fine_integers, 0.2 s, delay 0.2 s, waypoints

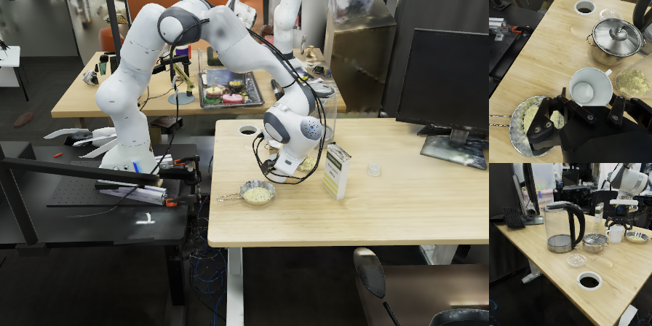R 509 -60 36, -20 54 -82, 94 34 -1, 88. Camera 371 -1252 899, 1 82 -57, 100 -2 0
50894,-6040,3616,-14927,-21231,-4674,8820

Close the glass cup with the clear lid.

50817,-5996,4379,-14854,-21335,-4685,8860
